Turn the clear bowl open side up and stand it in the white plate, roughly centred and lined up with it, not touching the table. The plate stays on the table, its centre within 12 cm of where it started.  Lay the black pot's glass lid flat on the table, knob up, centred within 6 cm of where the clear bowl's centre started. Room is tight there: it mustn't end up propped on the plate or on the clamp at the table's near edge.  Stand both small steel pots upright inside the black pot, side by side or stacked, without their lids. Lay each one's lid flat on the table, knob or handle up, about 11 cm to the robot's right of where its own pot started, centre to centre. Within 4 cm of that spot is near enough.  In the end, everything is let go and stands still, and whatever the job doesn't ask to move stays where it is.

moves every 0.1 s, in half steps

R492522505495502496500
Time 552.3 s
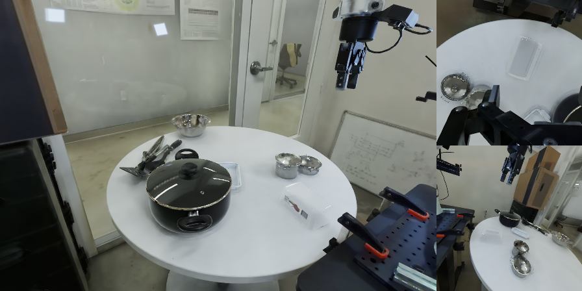C526 R585533400499599485430489429088e635425309

R486544510491506490500
R477570517484508485500
R467588526482510480500
R459596534480512480500
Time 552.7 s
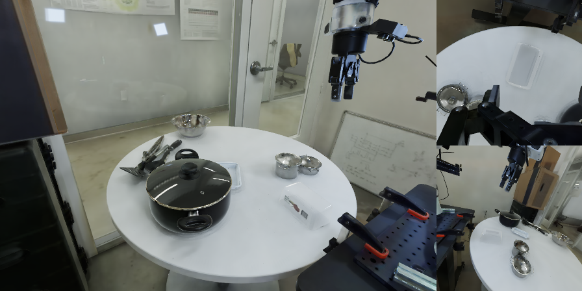C526 R584540400504598480428489431088e631424315

R462578533483510483500
R461578535483512483500
R461578536483512483500
R459584536482514480500
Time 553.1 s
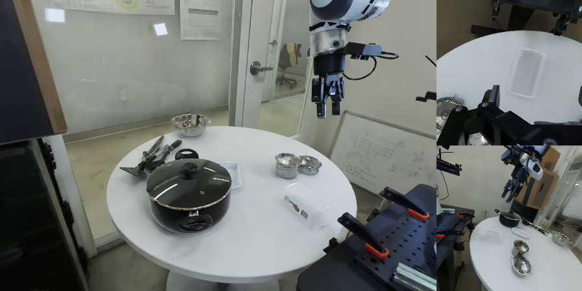C526 R580554403513595470424490436088e618425333

R463570531485512484500
R461574530481512482500
R462576528479512481500
R460582528478514479500
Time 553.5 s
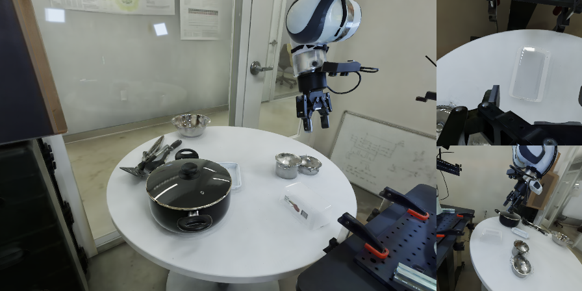C526 R577564405518592464421492440088e609429345

R466568523481512482500
R463572524479512481500
R463574524477512481500
R460578526476514478500
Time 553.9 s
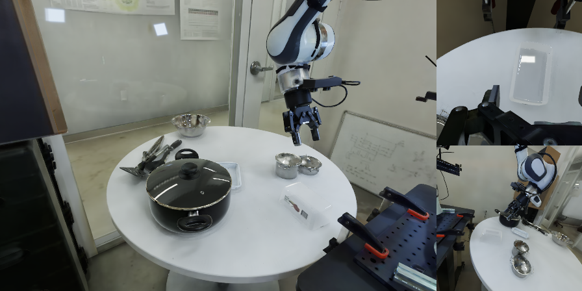C526 R573577408524585454417494444088e598439359

R466566523481512482500
R463572524479512481500
R463574524480512480500
R460580528478514479500
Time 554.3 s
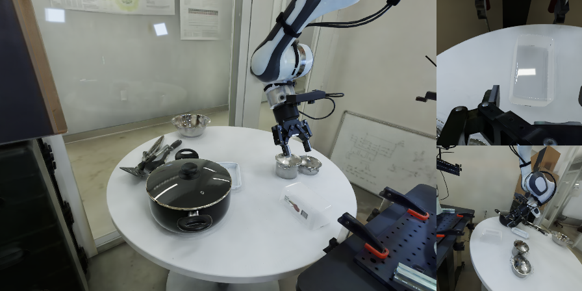C526 R570587410528580447415496448088e591449369

R463566524481512482500
R472570513483510483500
R480564503486510486500
R485558494488510487500
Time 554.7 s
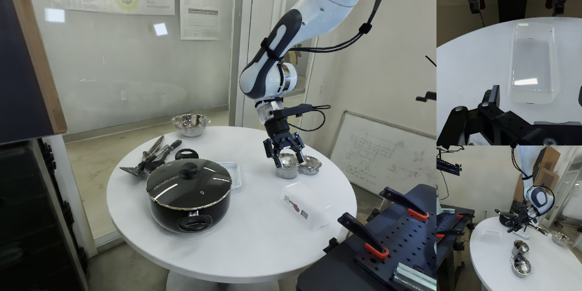C526 R567599412532573439412499452088e585464377

R487542495491508490500
R491530490492506493500
R494518487495504496500
R497510484497504497500
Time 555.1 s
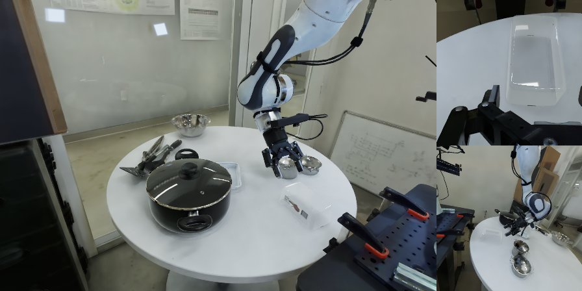C526 R567605410533570437412500453088e583469380

R497506484
R499506485
R500508483
R500512483
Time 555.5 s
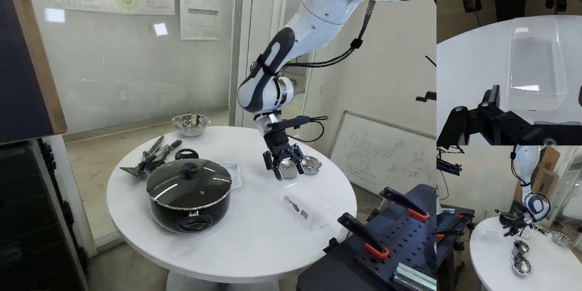C526 R568607408534569436412500453088e583470380

R499514485
R496512488
R495508492
R493504495
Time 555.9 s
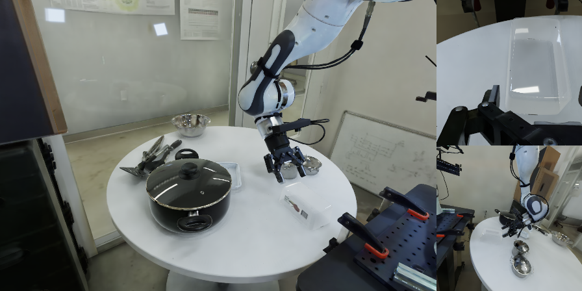C526 R569608407534569436412500453088e582470380

R493500497
R494500498
R497498497
hold
